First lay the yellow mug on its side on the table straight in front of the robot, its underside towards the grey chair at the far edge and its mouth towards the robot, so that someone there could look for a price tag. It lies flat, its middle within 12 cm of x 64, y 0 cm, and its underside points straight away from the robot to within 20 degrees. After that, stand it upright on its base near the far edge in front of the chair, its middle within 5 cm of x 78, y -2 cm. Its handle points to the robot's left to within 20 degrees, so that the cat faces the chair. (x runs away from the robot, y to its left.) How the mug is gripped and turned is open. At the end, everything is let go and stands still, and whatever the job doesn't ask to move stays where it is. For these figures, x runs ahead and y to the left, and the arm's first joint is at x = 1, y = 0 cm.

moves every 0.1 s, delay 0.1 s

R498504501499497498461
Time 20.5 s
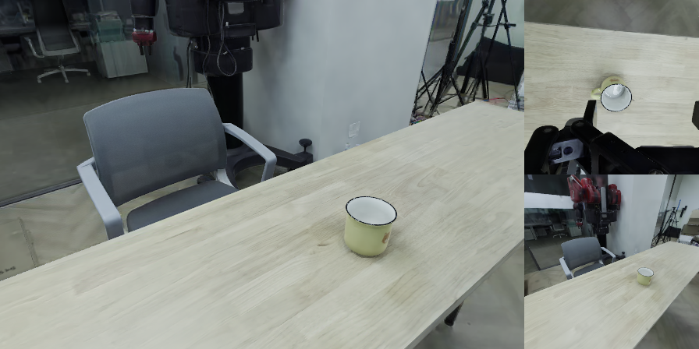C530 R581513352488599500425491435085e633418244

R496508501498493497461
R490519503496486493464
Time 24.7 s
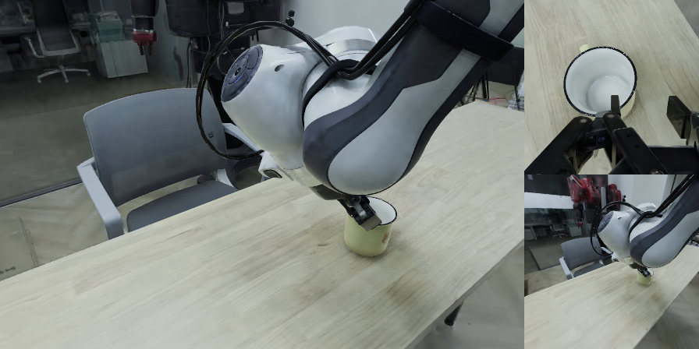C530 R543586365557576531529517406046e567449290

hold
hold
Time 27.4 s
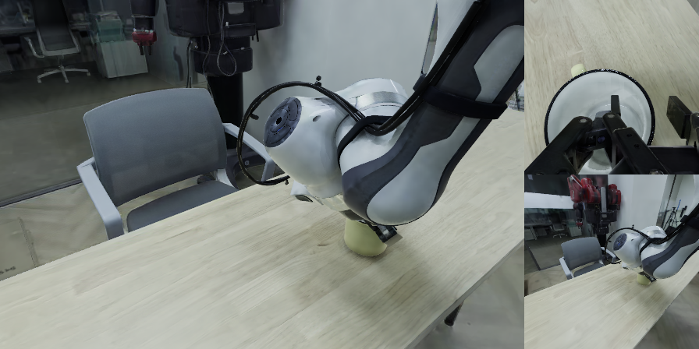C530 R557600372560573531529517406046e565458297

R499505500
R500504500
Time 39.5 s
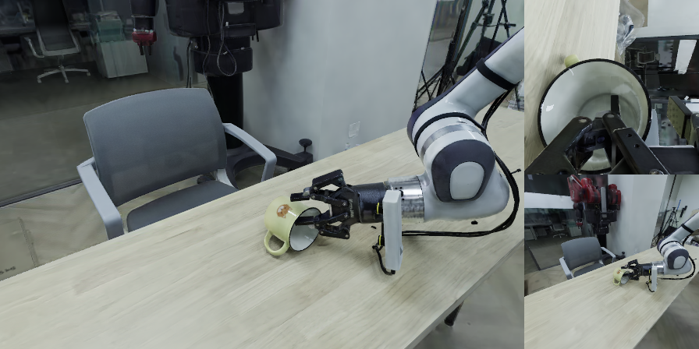C530 R511595380403520515481402511046e621480332

R501506497
R500505497
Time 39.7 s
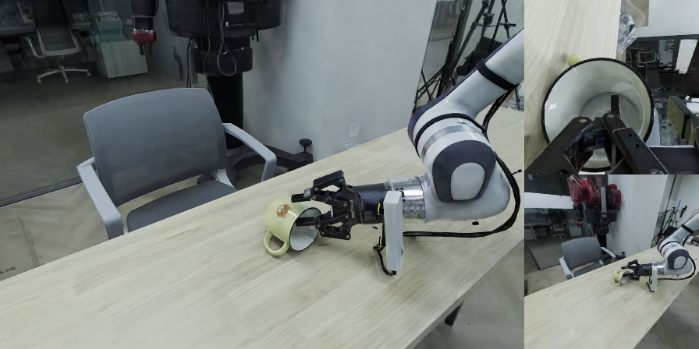C530 R512595380403521515481403511046e621480332

R499503498
hold
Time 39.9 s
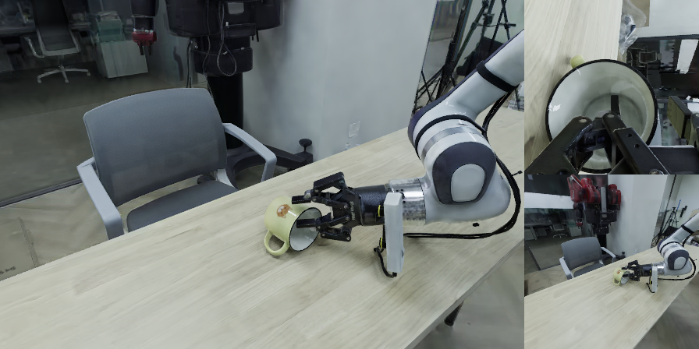C530 R512596380403521515481403512046e621481332

hold
hold
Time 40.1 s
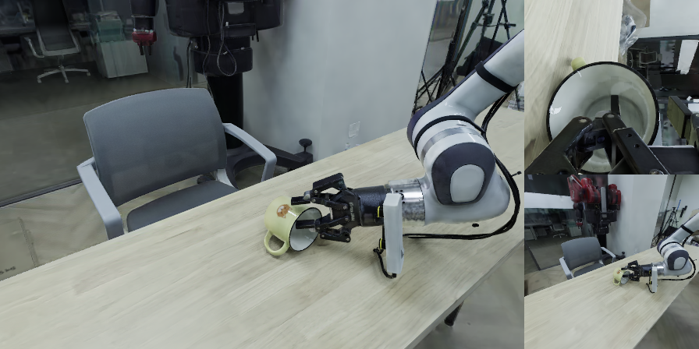C530 R511596379403521514480403512046e620481332

hold
hold
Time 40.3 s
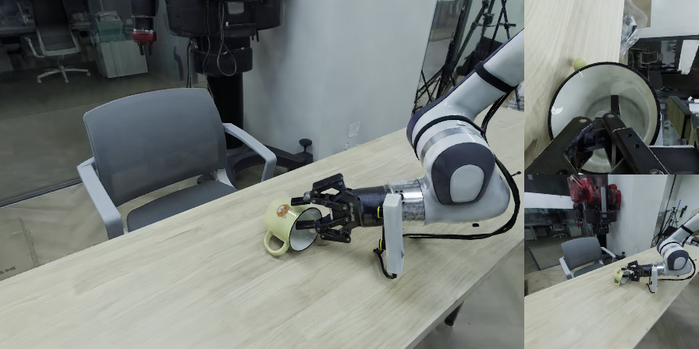C530 R512596379403522514480403512046e620481332

hold
R500498501
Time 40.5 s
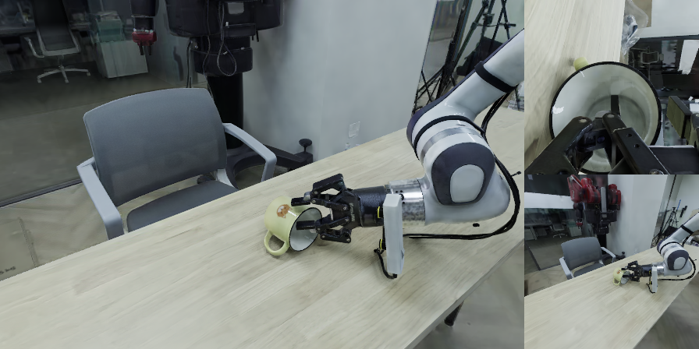C530 R512597379404522514480403512046e620481332

R500498501
R500498501
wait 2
R500499500500500500460
R500499500500500500460
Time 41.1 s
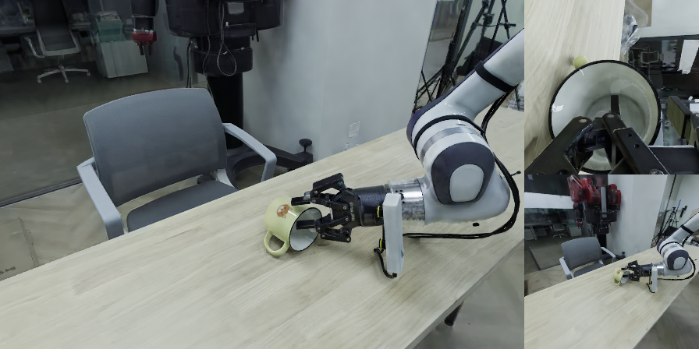C530 R512596380404522515480403512045e620481332

R500499500500500500460
R500499500500500500466
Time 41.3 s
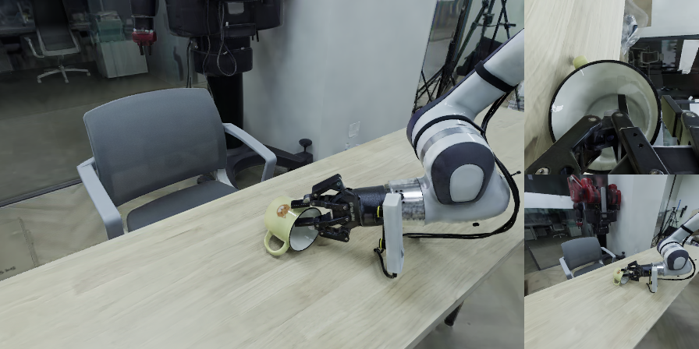C530 R512596380404522515480403512029e620481332

R500499500500500500476
R501501499500500499485
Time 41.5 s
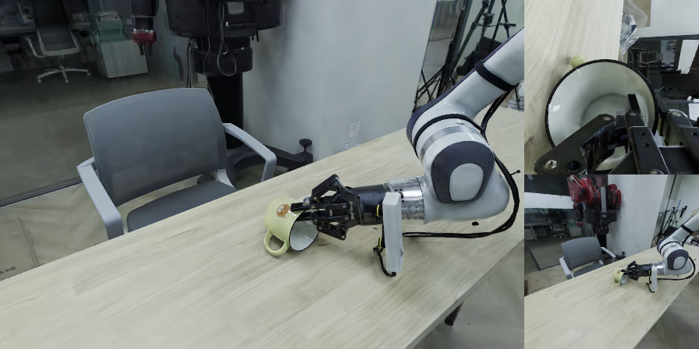C530 R511596380403521515480403511013e620480332

R502504498500500499488
R502504498500500499488
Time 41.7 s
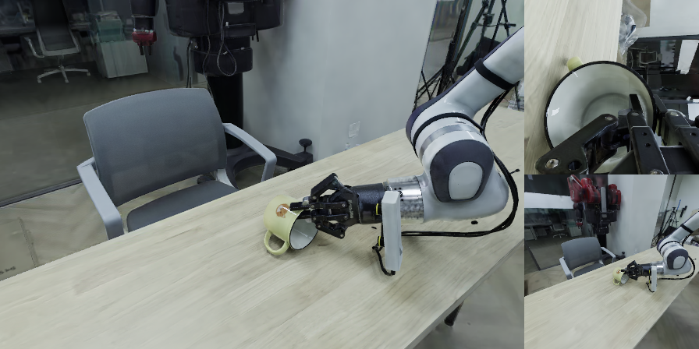C530 R511595380403521515480403511012e620480332

R502504498500500499488
R502504498
R502504498
R502504498
R502504498
R502489500497500499490
R501475501493500498490
R499463505486501496490
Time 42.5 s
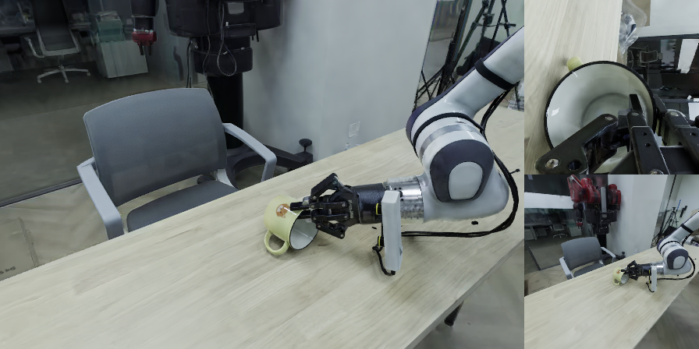C530 R511595380403521515480403512012e620480332

R496452508480502496490
R490447512477502496490
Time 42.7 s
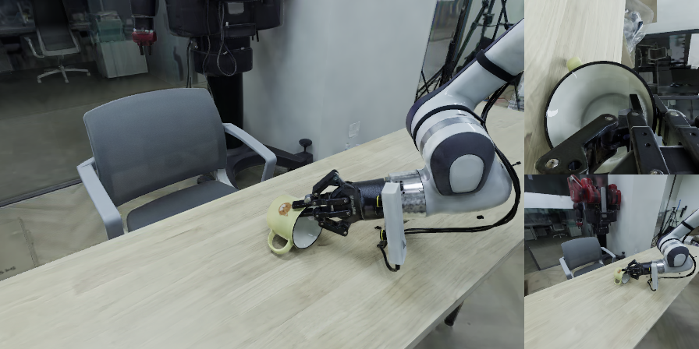C530 R512594381405527515477405520012e620476331

R487448513475502496490
R485456512474501495490
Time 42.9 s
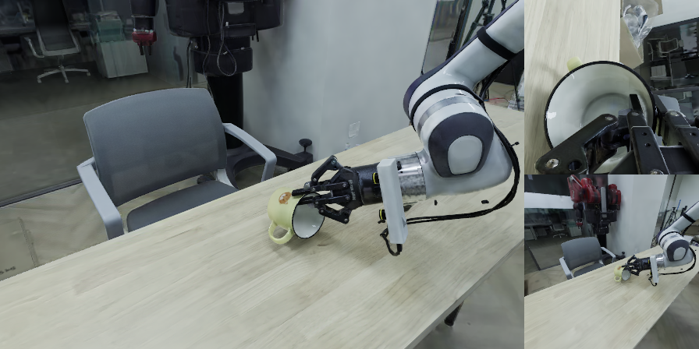C530 R512588384406531515475409532012e618471329

R484465513474501494490
R484474516474502494490
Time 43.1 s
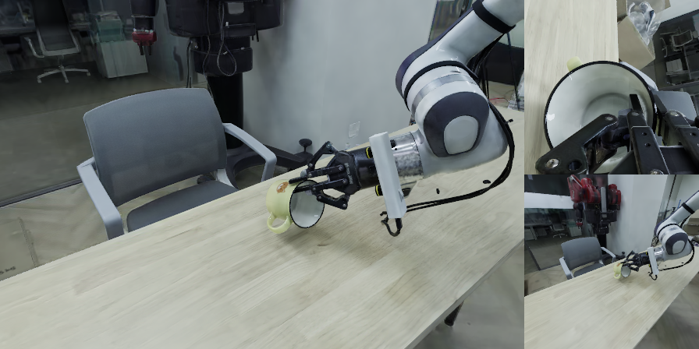C530 R511584386408537512472415544012e616466327

R484482519475502493490
R483488521475503493490
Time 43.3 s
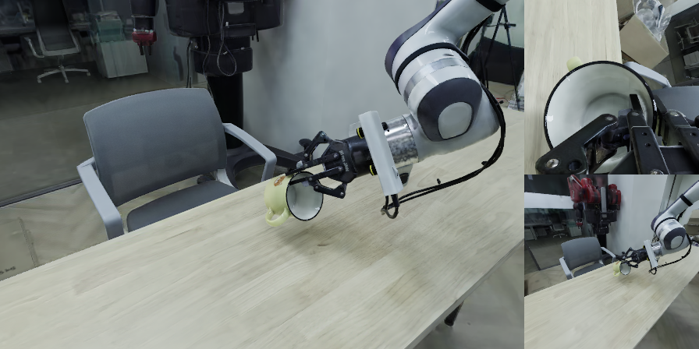C530 R509581388410542508469422555012e613464326

R483491522475504492490
R482493522475505492490
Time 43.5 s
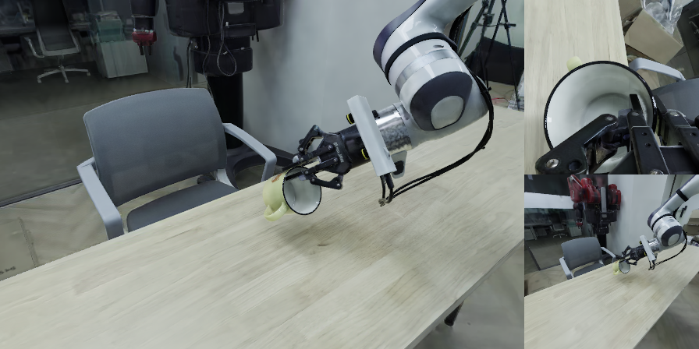C530 R508581391412547505467431565011e609463325

R482494522475505491490
R483496522475505490490
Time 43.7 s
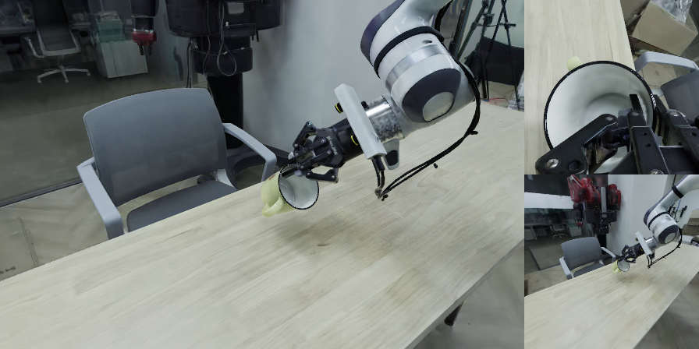C530 R506581394415552502466441573011e605463325

R483498521475506490490
R482503520475506490490
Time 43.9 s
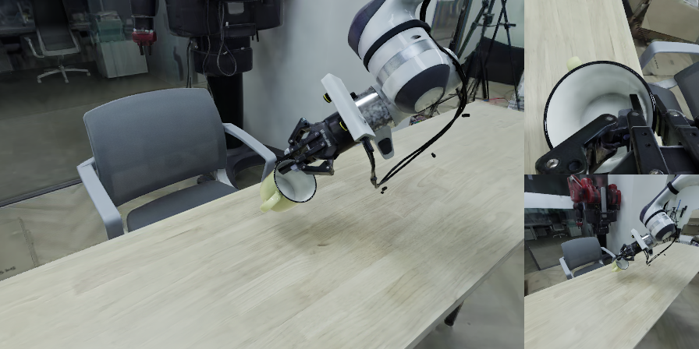C530 R505580398419558500466452581011e601464324

R482509518474506491490
R484518516474506491490
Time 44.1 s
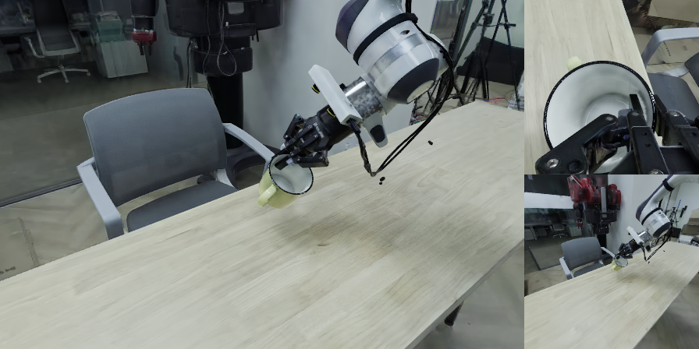C530 R503580401422563497467463587011e597465323

R486525516474507490490
R488532514474507489490
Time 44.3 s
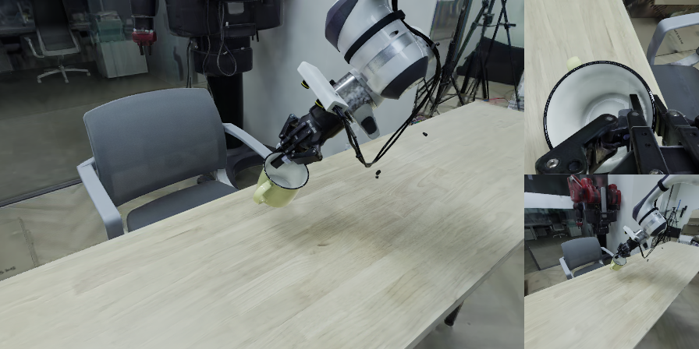C530 R502581403425566495469472591011e594467323

R489534512475507490490
R491528508480505492490
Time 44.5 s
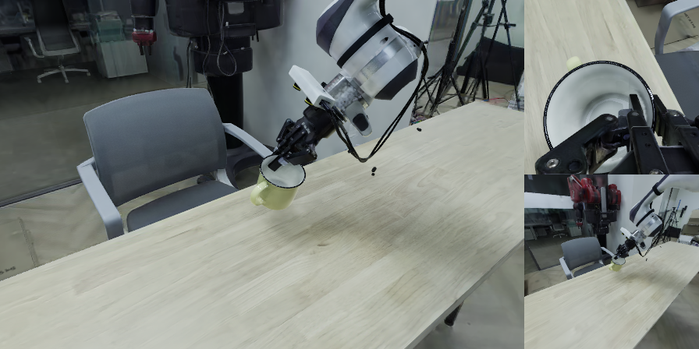C530 R500585406429570490474487596011e589473324

R493526506483504493490
R496523504484504494490
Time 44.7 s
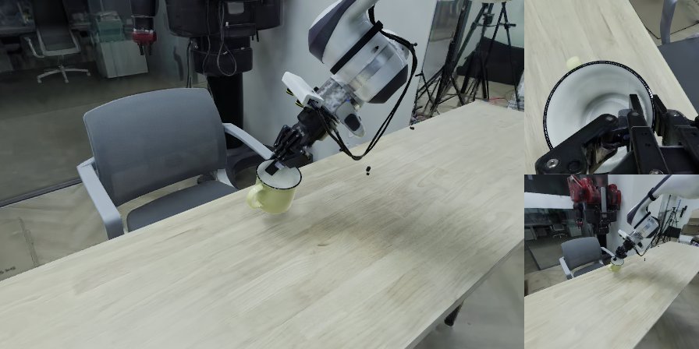C530 R499589408432572488477495597011e587479324

R497520502485503494490
R498519501486502495490
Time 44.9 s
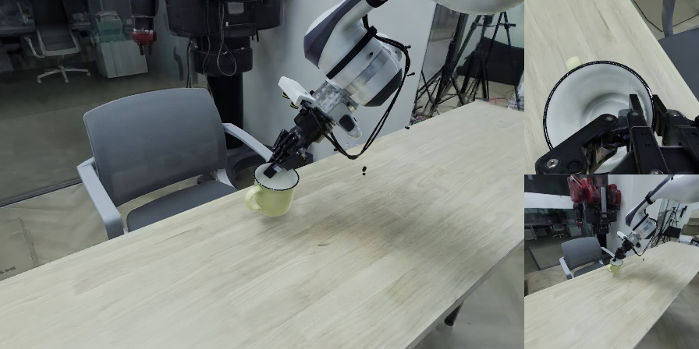C530 R499591409434573486481501598011e585483325

R499515499488501496490
R500515497489500496490
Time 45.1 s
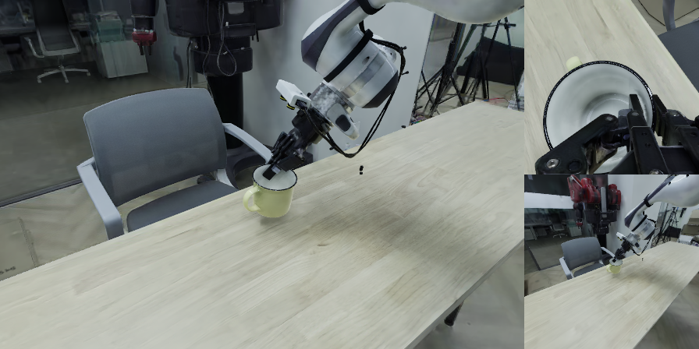C530 R498593410435574485483506598011e585486325

R501515496490500496490
R502516495490500496490
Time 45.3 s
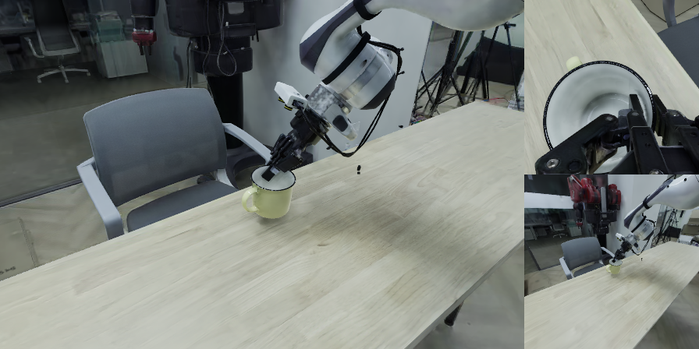C530 R498594410435575484485508599011e584488325

R503516495491500497490
R503514494492499497490
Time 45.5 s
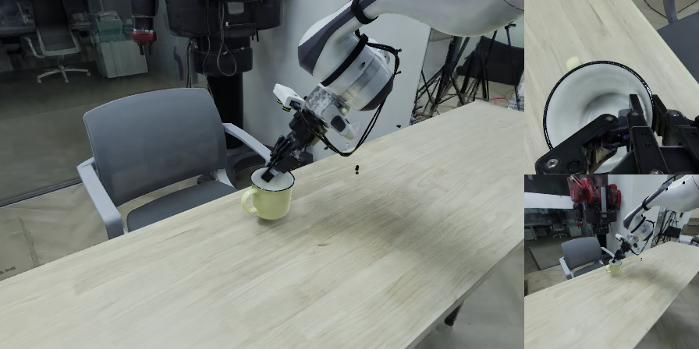C530 R497595411436575483487510599011e584491325

R504511493493498498490
R504508492493498498490
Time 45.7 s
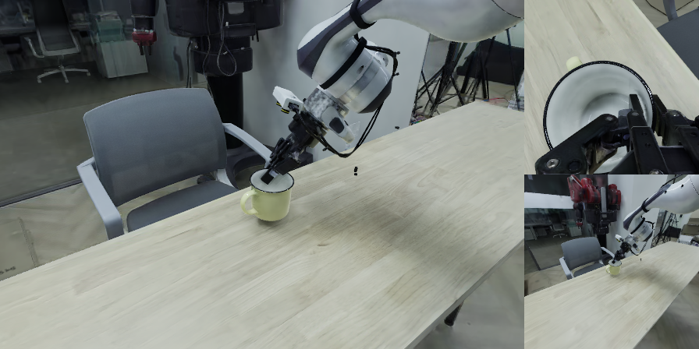C530 R497596411437576483488512599011e583493325

R504506492493498499490
R504506491494497499490
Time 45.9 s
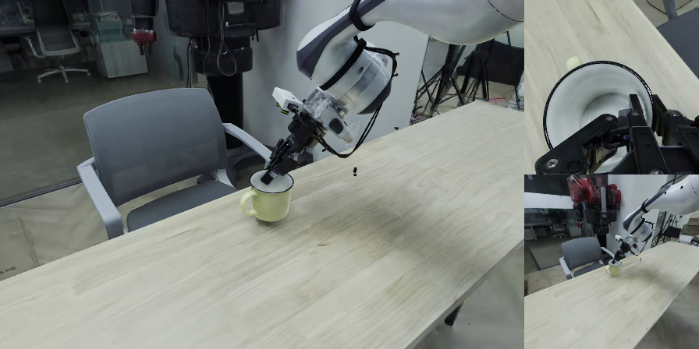C530 R497597411437576483488512599011e583494325

R505506491494497499490
R504505492495497499490
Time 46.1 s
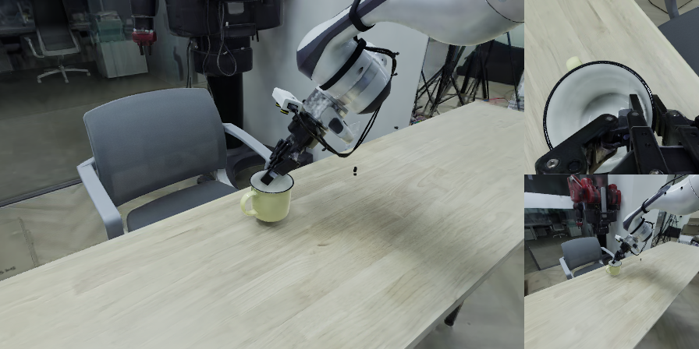C530 R497597411437576482488513598011e583494325

R503503494496498500490
R501501497497499500490
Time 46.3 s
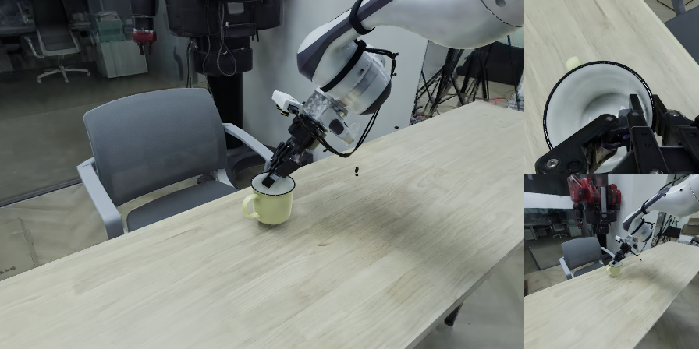C530 R498598410438576480487515598011e583495325

hold
R499498499
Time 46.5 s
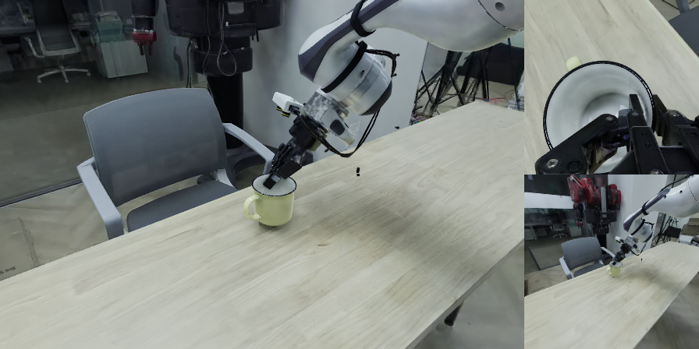C530 R499599410439576478486517598011e584497326

R498498499
R499498499
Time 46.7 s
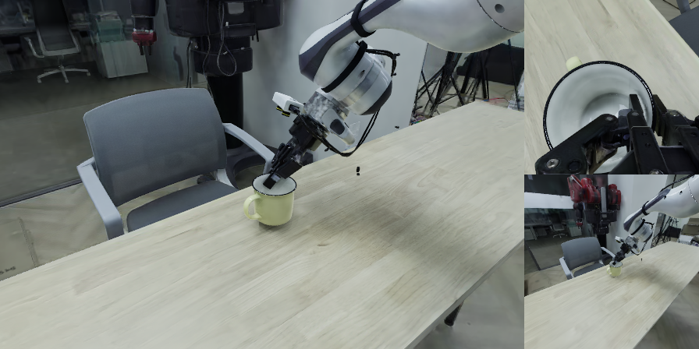C530 R499599410439576477486518597011e584497326

hold
hold
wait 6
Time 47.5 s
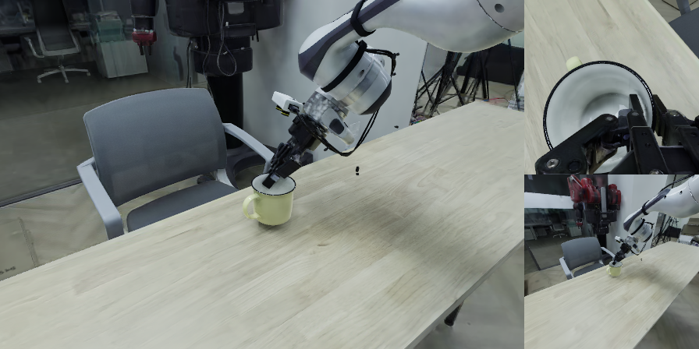C530 R498598409438575477486518597011e584497326

R501503499
R501506499
R501507499
R501510500
R500512500
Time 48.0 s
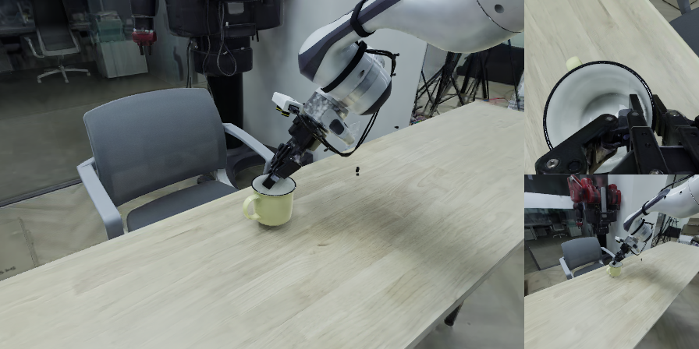C530 R498599409438575477486518597011e584498326

R500512501
R499513502
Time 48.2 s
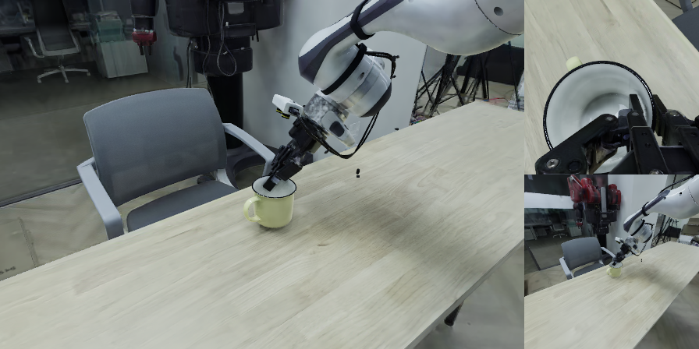C530 R498600409439576477486518597011e584498326

R499513503
R498512504
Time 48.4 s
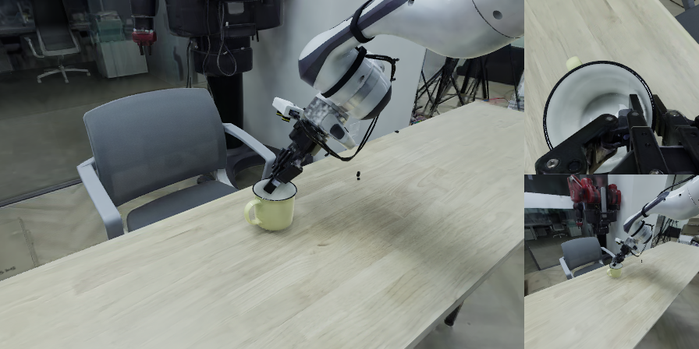C530 R499601408439576476486519597011e584499326

R498514504
R499517504
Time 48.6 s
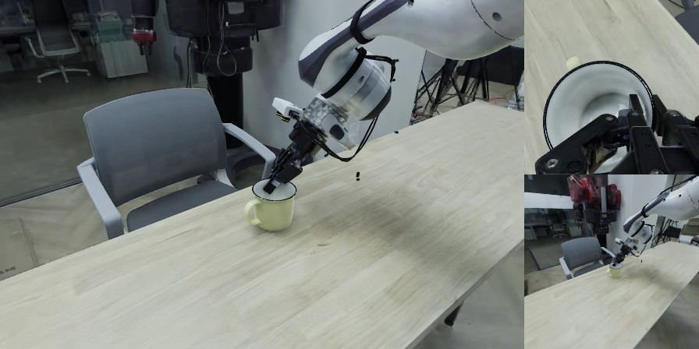C530 R499601408439575476486519597011e584499326

R499519503
R500500500500500500490
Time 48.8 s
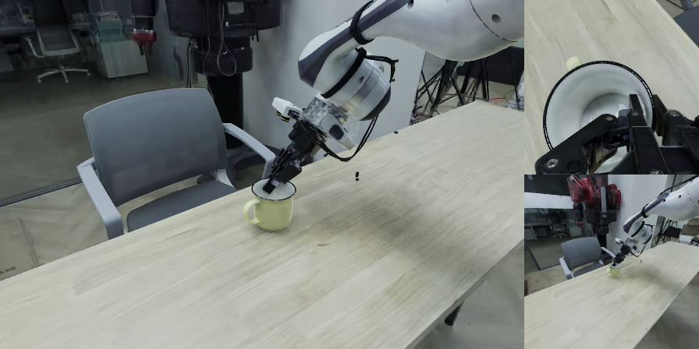C530 R498601409438575477486519597011e584500326

R500500500
hold
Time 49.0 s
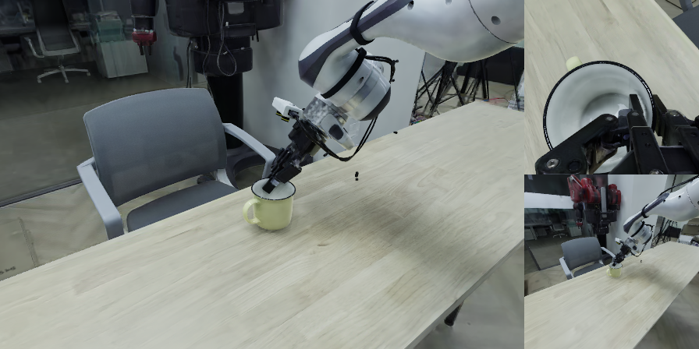C530 R498601409438575477486519597011e584500326

hold
R500501500500500500534
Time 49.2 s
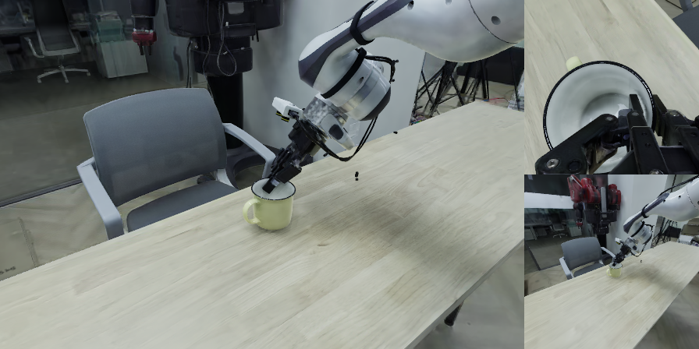C530 R498601409438575477486519597011e584500326

R500502500500500500534
R500503500500500500534
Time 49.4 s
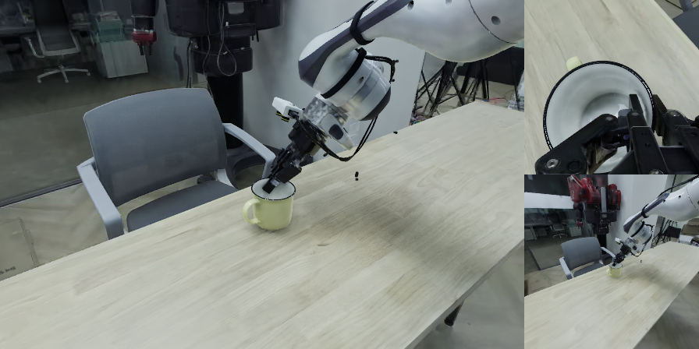C530 R498601409438575477486519597016e584500326

R502504500500500500524
R503503500500500499515
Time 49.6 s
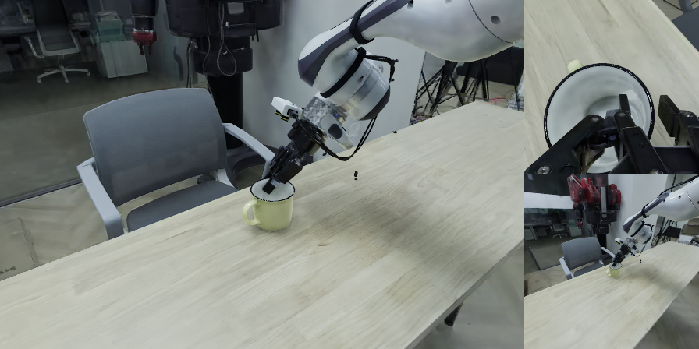C530 R498601409438575477486519597035e584500326

R504502500500500499506
R509493502
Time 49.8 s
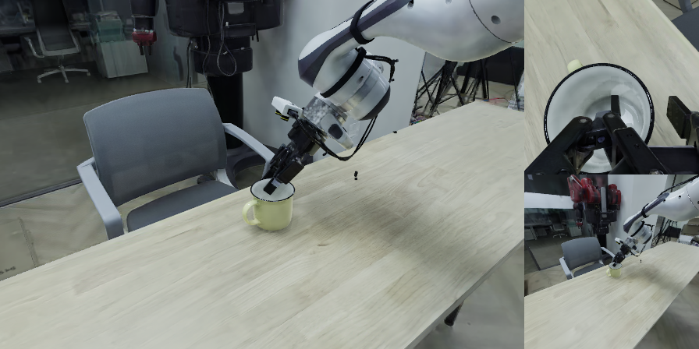C530 R498601409438575477486519597046e584500326

R515485504
R525469506
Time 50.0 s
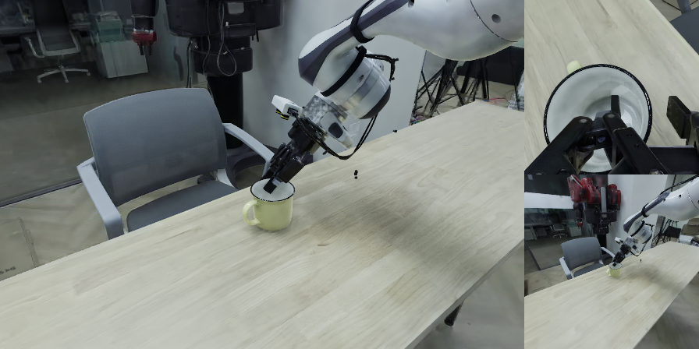C530 R498600410438575477486518597045e584500326

R535457507
R540447505
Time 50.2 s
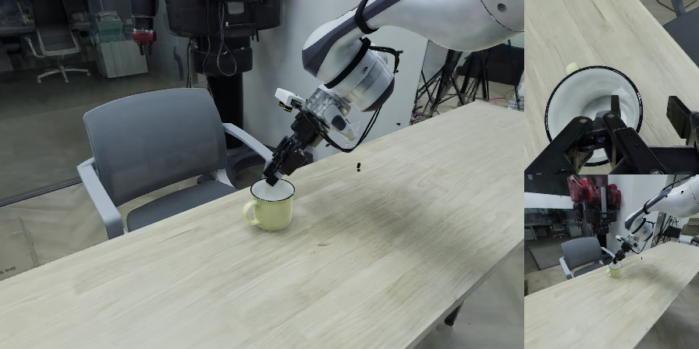C530 R500595412437574478487518598045e586497326

R542442503
R536451499500498498539
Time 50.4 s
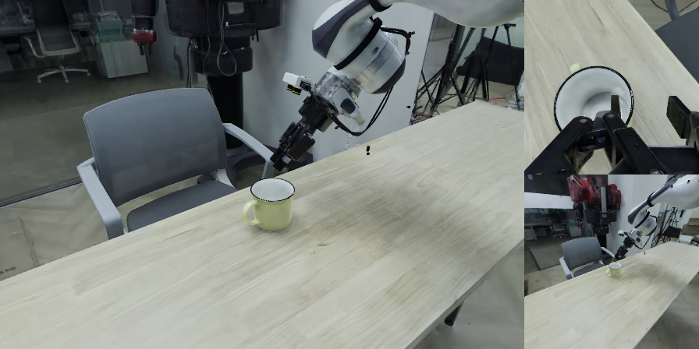C530 R504586415437574478487518598045e588490327

R529462495500498498539
R520482491500498498537
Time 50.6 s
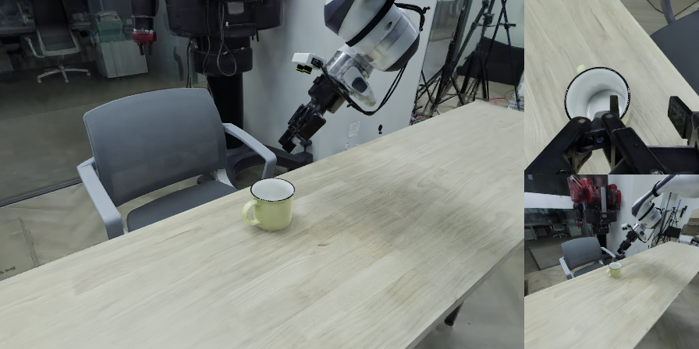C530 R509577417436574478487518597052e590483327

R513497490500498498528
R510506490500498498518
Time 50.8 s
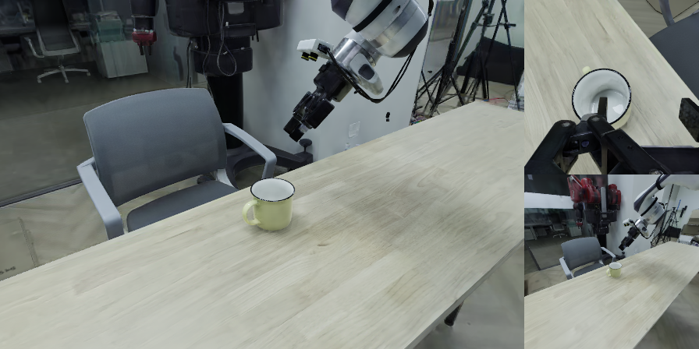C530 R511572417437574478487519597070e592479327

R508510492500498498509
R508509494
